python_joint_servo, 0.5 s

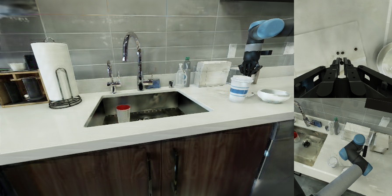R joints -229 -72 93 -110 -90 58, 493 -358 91, -1 0 -100, -96 28 1, 9. Camera 135 530 239, 84 -43 -33, -47 -88 -4
arm.servo_j([-3.991, -1.257, 1.622, -1.925, -1.573, 1.010])
arm.gripper.move(0.009)

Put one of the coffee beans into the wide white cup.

arm.servo_j([-4.171, -1.550, 2.014, -2.032, -1.574, 0.829])
arm.gripper.move(0.000)
